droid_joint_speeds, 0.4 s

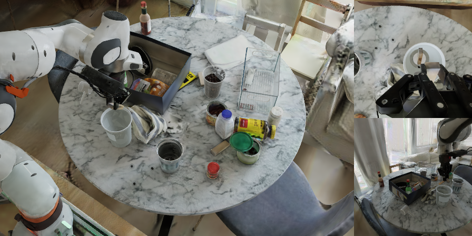R joints -7 -14 9 -139 3 113 -3, 391 20 228, -24 1 -97, -2 100 2, 25. Camera -144 -608 1266, 48 32 -82, 56 -83 0

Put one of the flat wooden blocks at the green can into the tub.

[0.00, 0.00, -0.01, -0.01, 0.01, 0.02, -0.03, 1.00]
